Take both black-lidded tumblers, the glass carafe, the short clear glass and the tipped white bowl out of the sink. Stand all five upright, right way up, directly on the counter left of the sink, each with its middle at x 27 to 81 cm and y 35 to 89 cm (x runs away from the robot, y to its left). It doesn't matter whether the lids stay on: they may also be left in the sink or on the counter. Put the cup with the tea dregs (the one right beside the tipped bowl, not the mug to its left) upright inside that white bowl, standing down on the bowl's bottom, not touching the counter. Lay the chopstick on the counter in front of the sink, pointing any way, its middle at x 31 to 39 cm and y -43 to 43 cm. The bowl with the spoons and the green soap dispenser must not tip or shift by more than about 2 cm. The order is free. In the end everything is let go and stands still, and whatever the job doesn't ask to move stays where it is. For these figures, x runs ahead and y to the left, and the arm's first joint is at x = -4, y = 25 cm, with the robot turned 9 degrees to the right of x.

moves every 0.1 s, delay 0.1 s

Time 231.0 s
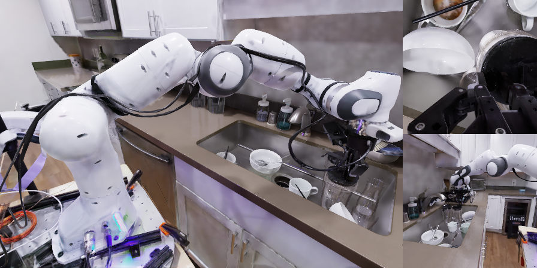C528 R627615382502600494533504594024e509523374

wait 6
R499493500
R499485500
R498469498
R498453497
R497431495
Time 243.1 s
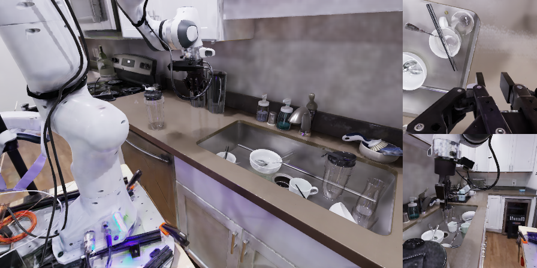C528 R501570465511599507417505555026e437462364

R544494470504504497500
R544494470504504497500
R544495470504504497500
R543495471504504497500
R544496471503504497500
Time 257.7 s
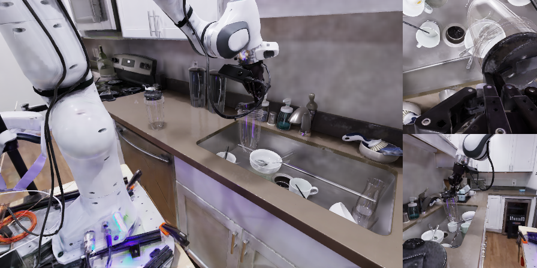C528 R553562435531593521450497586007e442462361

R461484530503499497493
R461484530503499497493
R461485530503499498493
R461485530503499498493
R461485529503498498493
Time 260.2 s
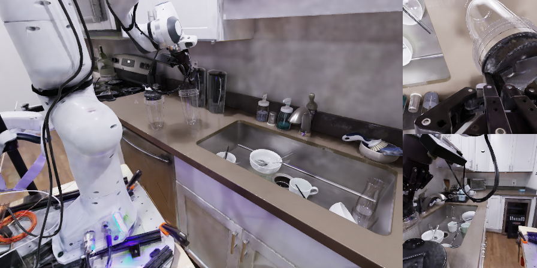C528 R488558499528592528440495580007e437464372

R472492547502499501493
R481492535
R483497532
R486500528
R485502526
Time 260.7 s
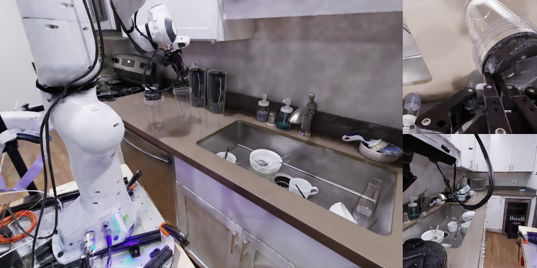C528 R480559510528592529439494579007e442466379

R488500521
R492501516
R495502511
R497502508
R497502507
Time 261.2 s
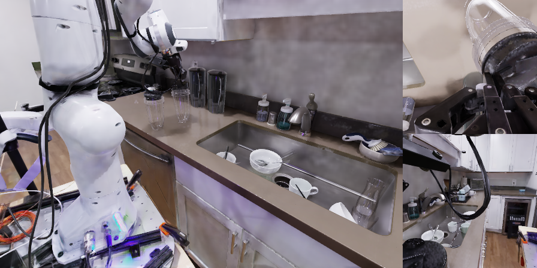C528 R477563514527592528439494579007e445468384

R496501508
R496502507
R496505507
R496508507
R496508507
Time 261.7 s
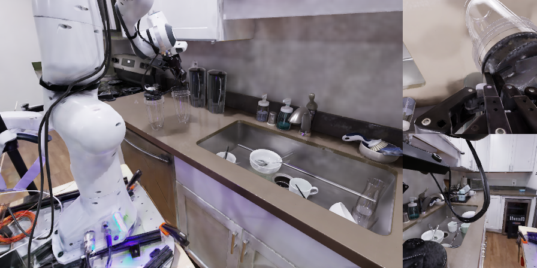C528 R478564514528592528439494579007e445468384

R496508507
R496508507
R496508507
R496508507
R495508506
R495508506
R495508506
R497504503501499501517
R499500499500500500517
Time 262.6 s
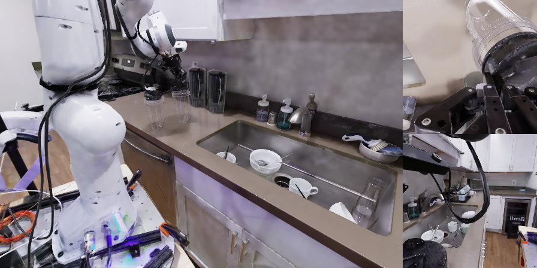C528 R478564515529591528440495580007e445468384

R499500499500500500517
R499499499500500500507
R497490499
R495482498
R496468493
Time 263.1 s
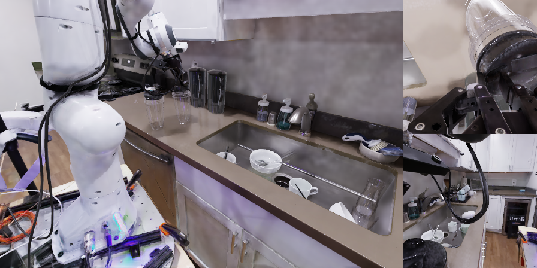C528 R478564514529591528440495580024e445468384

R497456487499498500500
R505464476498495501500
R514478468497493502500
R524495462496492502500
R529508458496491502500
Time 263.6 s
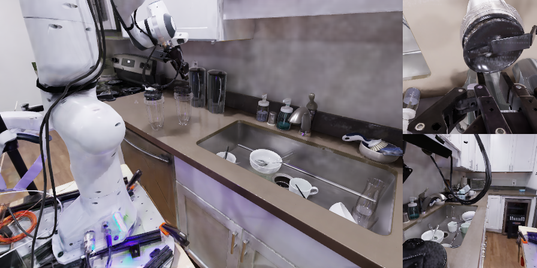C528 R483555509529592527438496578024e442466379

R528514459497491502500
R527514462498490502500
R526513464499490502500
R526511465500490502500
R526510465500490502500
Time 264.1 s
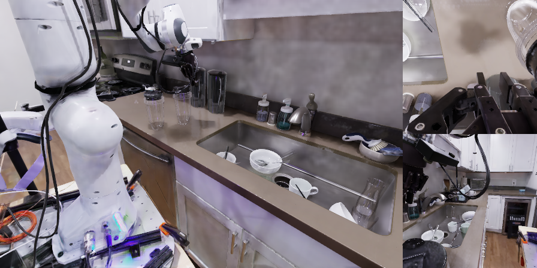C528 R495561497525594523432500573024e441465375

R527510465500490501500
R527510465500490501500
R527510466501490501500
R527510466501491501500
R527509467501491501500
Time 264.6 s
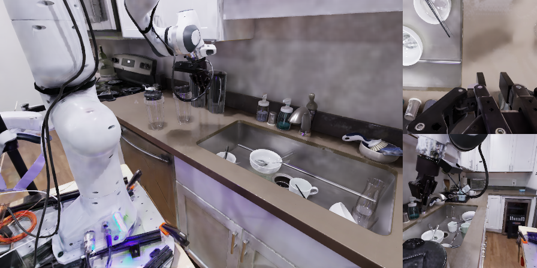C528 R508569483520596521424501565024e443464372

R528509467500491501500
R528509468500490501500
R528510469501490501500
R528511470501491501500
R529512471501491501500
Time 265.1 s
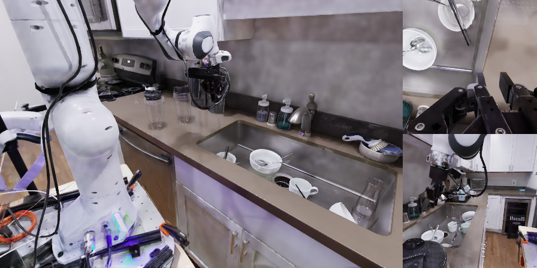C528 R519573471517597518419503559024e445464371

R530513472501491501500
R531514473501491501500
R532515473501491501500
R532515474501491501500
R532514475501491501500
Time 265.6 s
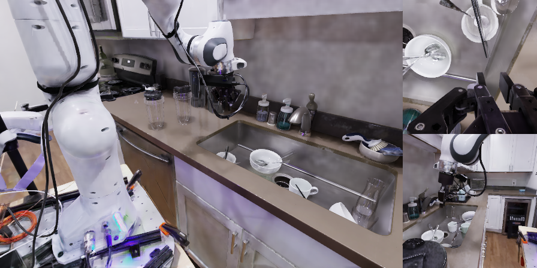C528 R532580457513598515414503550024e449465371

R533514476501491501500
R535513477501491501500
R536512478501491501500
R537513478501491501500
R536513478501491502500
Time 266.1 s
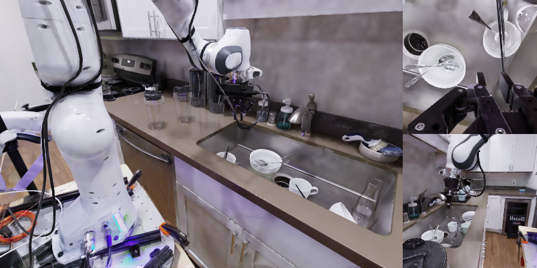C528 R544587444510599513409504542024e455467371

R536513478501491502500
R536514478500491502500
R536514478500491502500
R535515478500491502500
R536516478500491503500
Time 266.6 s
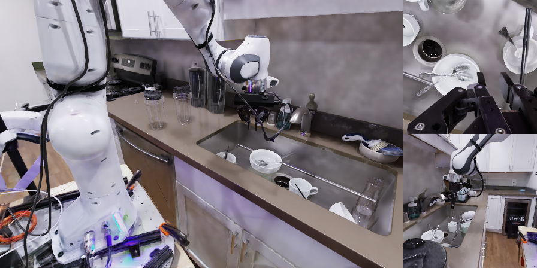C528 R556593433508599510406504533024e464470372

R536517478500491503500
R536517479500491503500
R537518479500491502500
R537519480500491502500
R537520480500491502500
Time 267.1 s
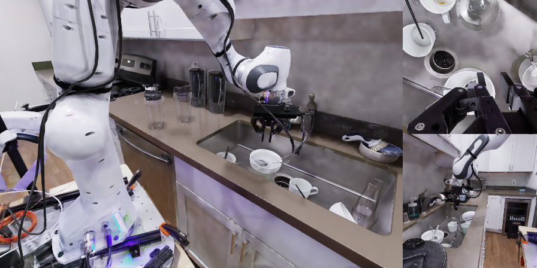C528 R568601422505600507403503524024e473475373

R537520480499491502500
R538521480499491502500
R538522479499491502500
R539523479499491501500
R540524479499491501500
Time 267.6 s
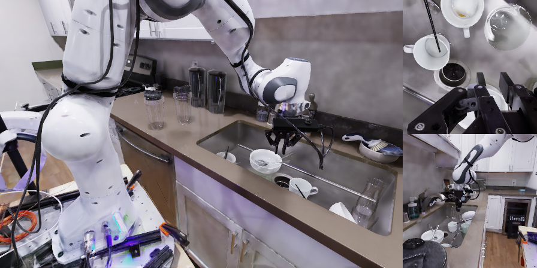C528 R580610412502600505401502516024e484483373

R540524479498491501500
R540525480498491501500
R538524482498492501500
R534522485499492501500
R530518488500493501500
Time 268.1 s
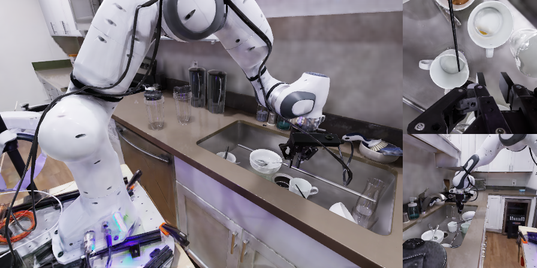C528 R591621403501600501400501509024e493492373

R522510494500494501500
R520507496500495500500
R518505497500495500500
R516504497501495500500
R515504496501495500500
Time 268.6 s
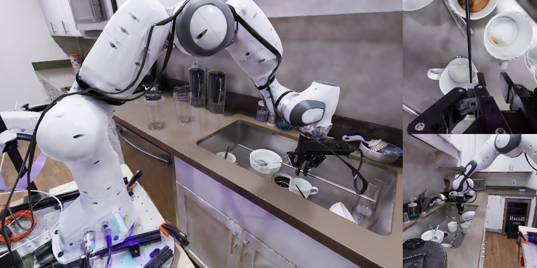C528 R597625400500600500400500505024e498499373

R514504496501496500500
R513503496501496500500
R512503497501496501500
R511502497500496501500
R510501499501496500500
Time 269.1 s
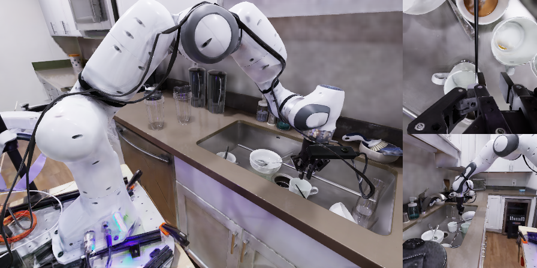C528 R600628398500600499400500504024e500502372

R509500500501497500500
R507498501501497500500
R506497501501497500500
R505496501501497500500
R505496501501497500500
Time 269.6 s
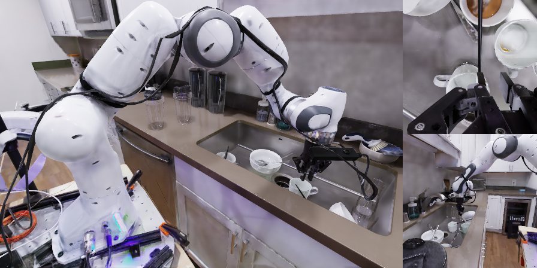C528 R601629397500600499400500503024e501503372

R504497501
R503498501
hold
R500501502
R499501502
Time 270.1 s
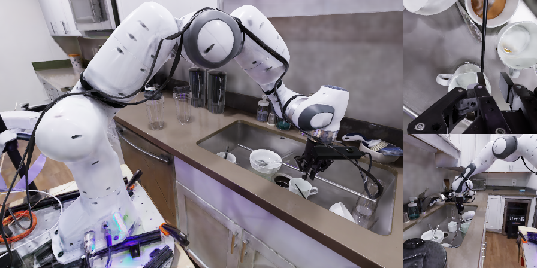C528 R602628397500600499400500500024e501504372

R499501502
R499500502
R499499503
R499499502
R499499502
hold
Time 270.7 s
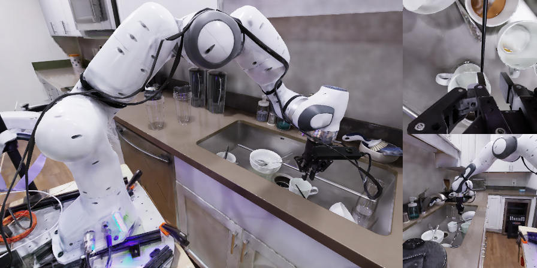C528 R602628397500600499400500500024e501504372

hold
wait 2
R500507500
R500515500
R500530499
R501539499
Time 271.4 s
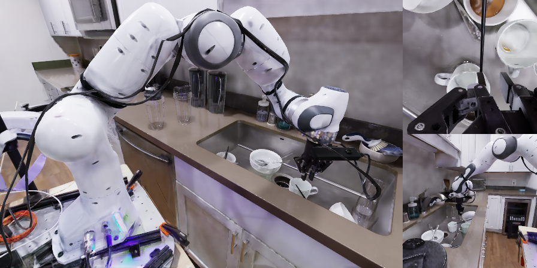C528 R601630397498600500400498501024e502505372

R504536500
R507534501501499498500
R509529502501499497500
R509525502501499497500
R509522502501499497500
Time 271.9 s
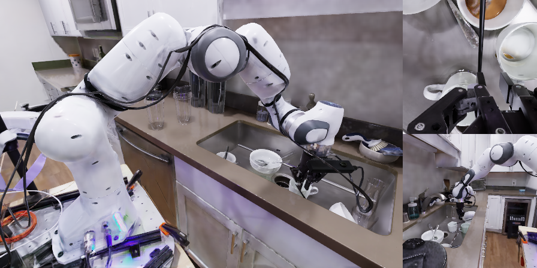C528 R600641397497600499400497500024e505511373

R508519502501499497500
R508516501501499497500
R508514501
R507513501
R507513502
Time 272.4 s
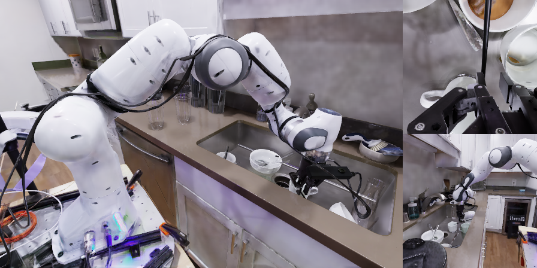C528 R600647397497600500400497499024e506515373

R507513502
R507511502
R507508502
R507506502
R506504501
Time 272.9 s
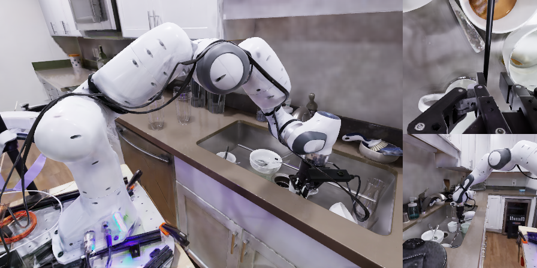C528 R601649397497600500400497499024e507517373

R506504501
R504503501
R503503501
R501501500
hold
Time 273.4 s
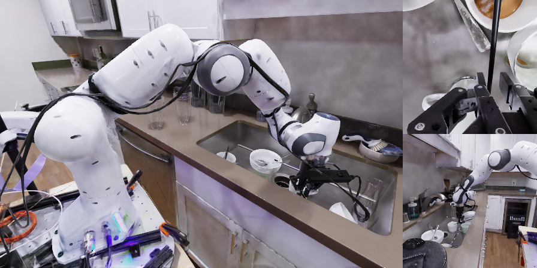C528 R602650397499600501400499499024e507518373

hold
hold
R500499500499500500476
R500499500499500500476
R500500500499500500480
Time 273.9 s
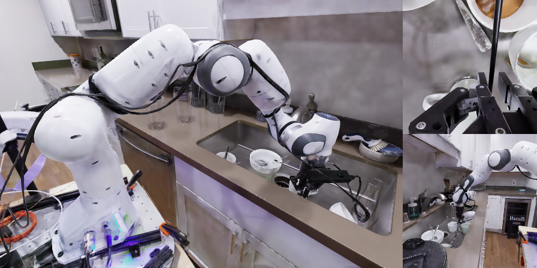C528 R602650397500600501400500499011e507518373

R499500500499500500490
R499500500499500500495
R499500500499500500495
R499500500499500500495
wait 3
R499500498
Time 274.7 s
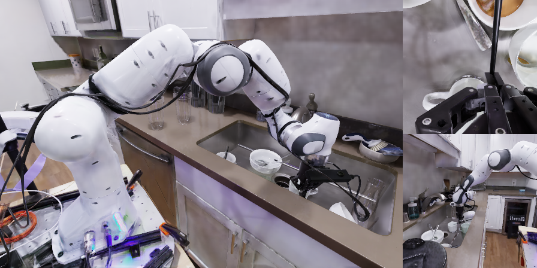C528 R602650398500600501400500499005e507517373

R499492498
R497484498
R495468499
R492454500
R486436501
R480423500
R469417493499497503495
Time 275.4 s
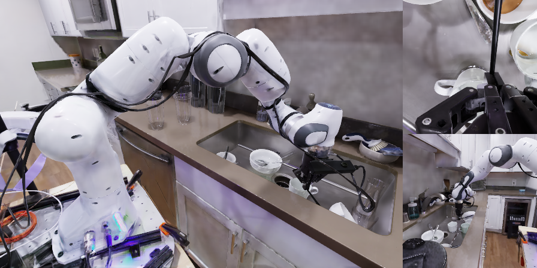C528 R604639399502600501400502498005e505511373

R461416485499493503495
R462440484499493503495
R458457478499489503495
R456470472499485503495
R453476467499482503495
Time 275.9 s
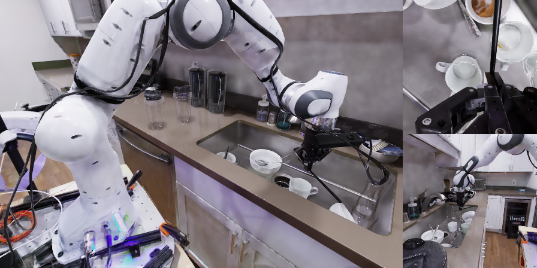C528 R597615396502600500401502489005e494492369

R453475465500480503495
R453476464501480502495
R452477465501480501495
R452483464501481500495
R452487465501481499495
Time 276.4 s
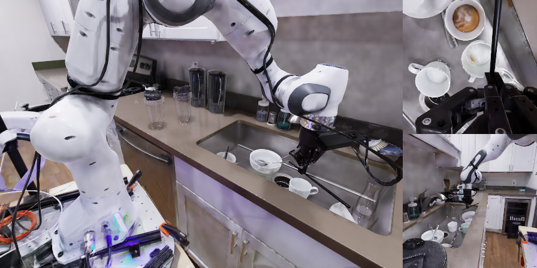C528 R586610384498600499405498469005e486483364

R453493464501482499495
R454496465501483499495
R465496475501487498495
R469501479501489498495
R473505484501490498495
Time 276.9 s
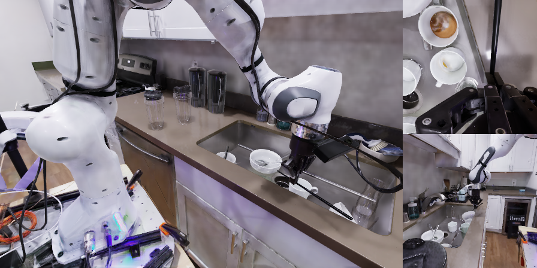C528 R573609372498600499412498452005e478476359

R475508485501491498495
R481505488501494499495
R486506492501496499495
R491506496501497498495
R494507498501497498495
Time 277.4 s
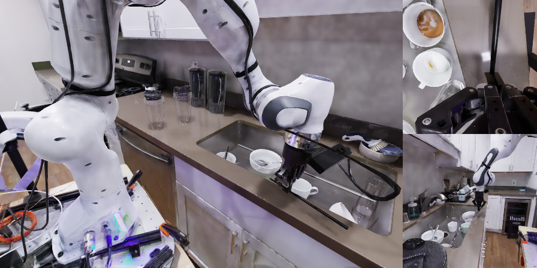C528 R567614367498600500416498446005e476475358

R495508499501497499495
R496508499
R497509498
R498510498
R498510498
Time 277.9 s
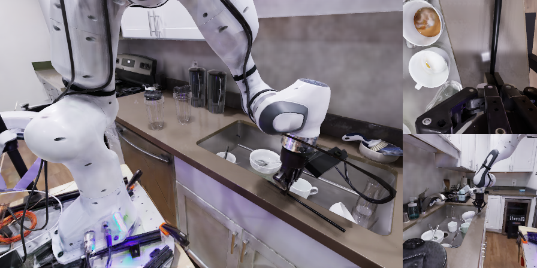C528 R566617367498600500416498445005e477475358

R499507498
R499504498
R499501498
R499500498
R499499498
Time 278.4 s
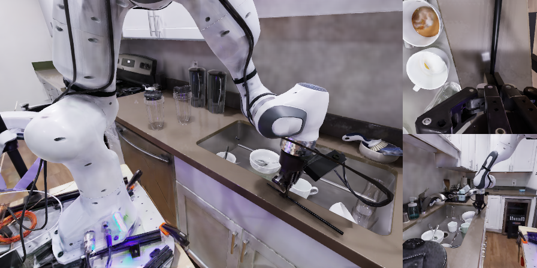C528 R566618367498600500416498445005e479476358

R499500498
R498499499
R498499500
R498499500
R499498500
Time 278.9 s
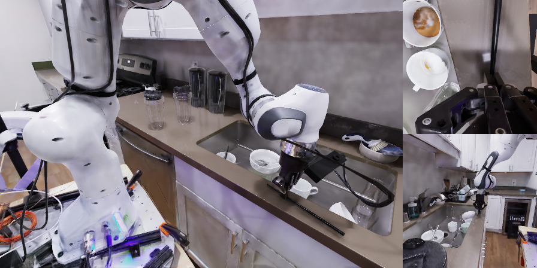C528 R566619367499600500417499444005e479476357

R499498500
R499498500
R499498500
R499498500
hold
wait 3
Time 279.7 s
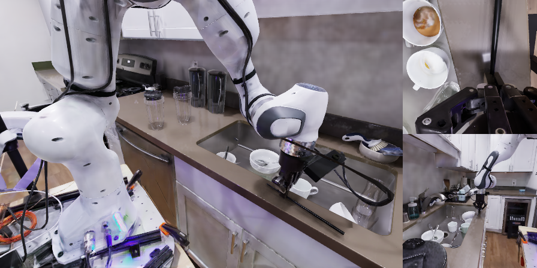C528 R565618367499600500417500444005e478476357

hold
R500500500500500500517
R500500500500500500517
R500500500500500500516
R500500500500500500506
hold
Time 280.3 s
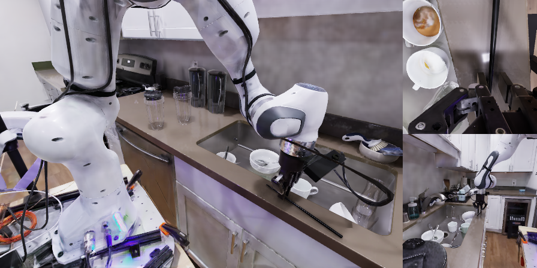C528 R565618367499600500417500444022e477475357

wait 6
R500492500
R500484500
R502469500500502500500
R502457500500504501500
R507461500501513504500
R515468500502521506500
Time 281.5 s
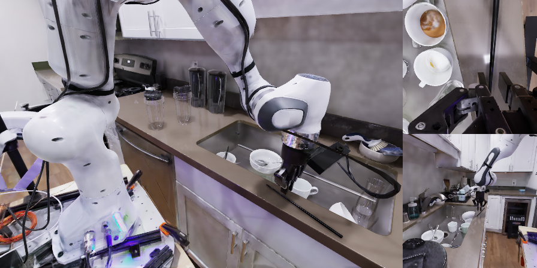C528 R567611367501600500417501445022e475473357

R522483501503527507514
R527496502504529507514
R530506504505530508511
R533512505505531508500
R534514506505531509500
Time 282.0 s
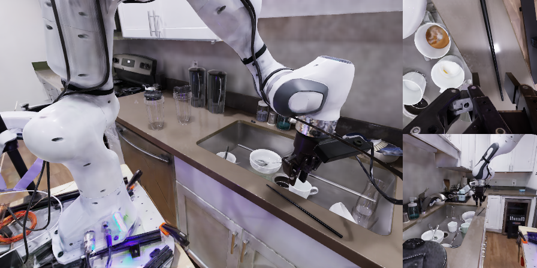C528 R573603365497600503404498471036e474473357

R535514507505531509500
R536513508505531508500
R536512508505531508500
R536512508504531508500
R535512508504531509500
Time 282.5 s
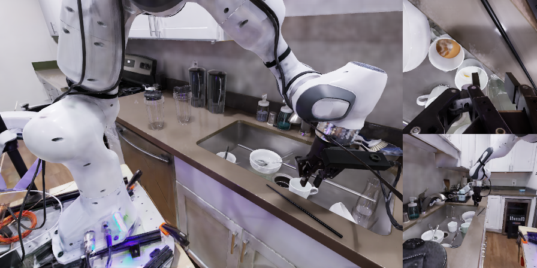C528 R584606364493599510401492511036e485481356

R535512508504530509500
R535513509505530508500
R535513509505530508500
R535513509505530508500
R535513509504530508500
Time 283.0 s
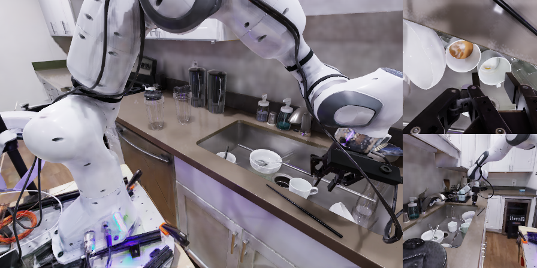C528 R593607364492598517410485541036e492488355

R535512509504530508500
R535513509504530508500
R535513509505530509500
R534513509505530509500
R534513509505529508500
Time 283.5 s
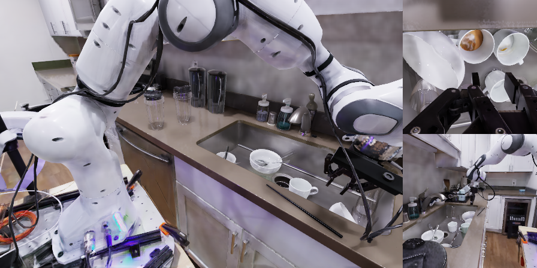C528 R605609364493597525435477572036e499497355

R534513509504529508500
R532513509504528508500
R526512509504521507500
R522512510504518506500
R520511510504516506500
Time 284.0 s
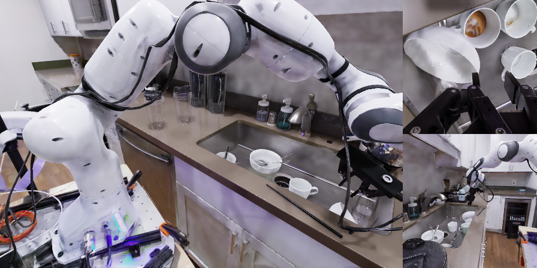C528 R614611364496595529460472587036e504505354

R517510509503515506500
R516509509503514505500
R513509509503511505500
R512509509503510505500
R512509509503511505500
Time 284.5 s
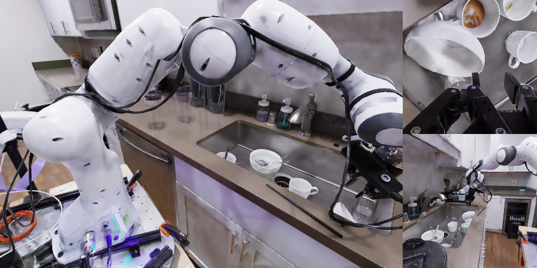C528 R618612364498595531473469591036e506509354

R512509508503511505500
R508509508503508504500
R505508509503505504500
R503508509503503503500
R502507509502503503500
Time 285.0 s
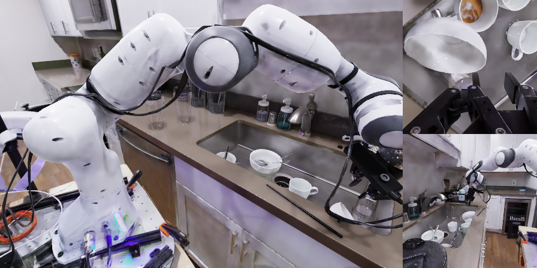C528 R621613364499595532481468593036e508512354

R502507508502502503500
R502507508502502503500
R502506507502501503500
R502505505
R502502503
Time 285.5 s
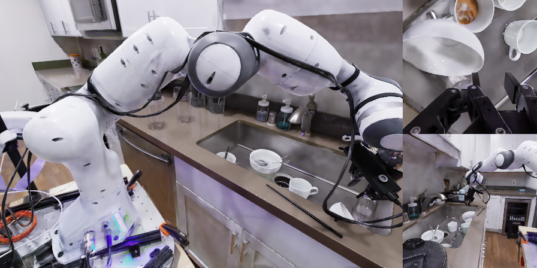C528 R621614366497594535484465592036e508514354

R502500502
R501498501
R500498500
R499498499
R498500499
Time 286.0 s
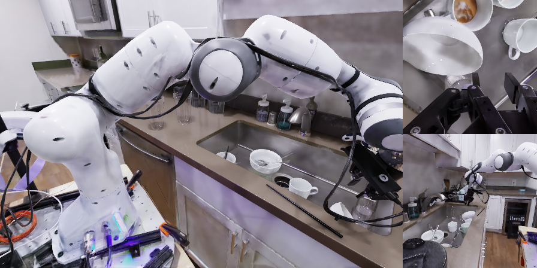C528 R622614366497594534484466593036e509516354

R498500499
R498500500
R498500500
R498500500
R498500500
R498500500
R498500500
R498500500
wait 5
R499506503
R499513505
R500526511
R502538515
R505546517
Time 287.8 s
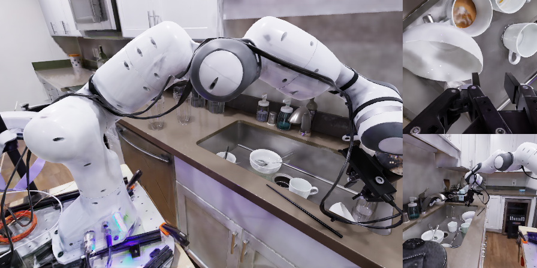C528 R619619368495594535485465592036e510518355

R507548517499500497500
R508540513499500497500
R509533511499500496500
R511526508500500496500
R511522507500500496500
